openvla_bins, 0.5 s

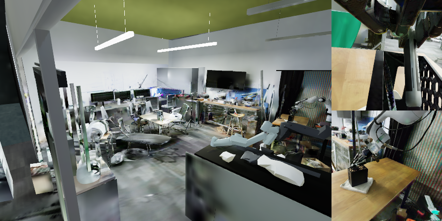R 3045 99 3881, -67 71 -21, -57 -32 75, 17. Camera 1231, 0 -97 -25

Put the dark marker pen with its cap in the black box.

128 137 130 128 128 128 1
